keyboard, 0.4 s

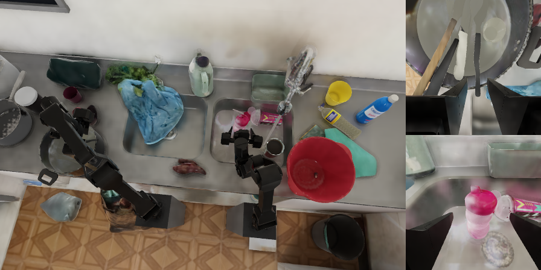R 177 1099 409, 10 39 91, 99 -1 -11, 86. L -493 947 319, -8 100 1, 10 0 100, 30. Camera 1240, -1 94 33, 100 1 0

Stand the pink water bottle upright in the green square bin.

R> d2 f22 w31
